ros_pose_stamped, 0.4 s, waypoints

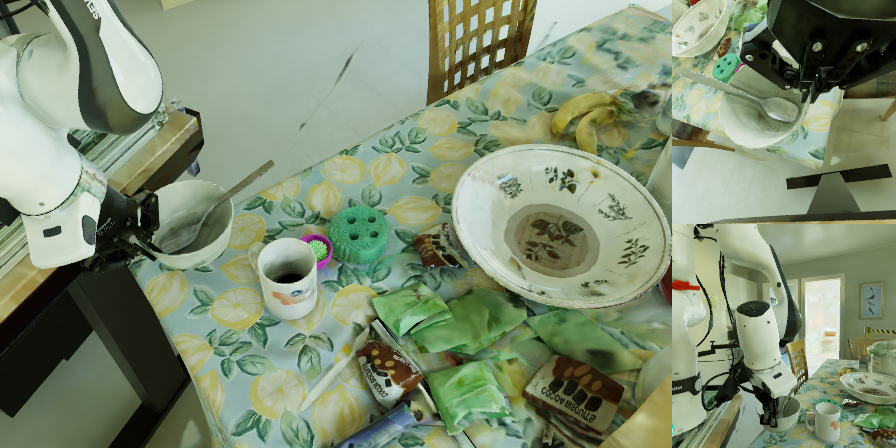R 280 -33 104, 9 32 -94, -17 -93 -34, 5. Camera 729 -345 749, -28 57 -77, 90 44 0
pose: {position: {x: 0.2804, y: -0.0330, z: 0.1042}, orientation: {x: -0.981, y: 0.092, z: -0.032, w: 0.168}}
gripper: {position: 0.0047}

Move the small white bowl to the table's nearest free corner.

pose: {position: {x: 0.2816, y: -0.0373, z: 0.0794}, orientation: {x: -0.982, y: 0.090, z: -0.015, w: 0.164}}
gripper: {position: 0.0000}
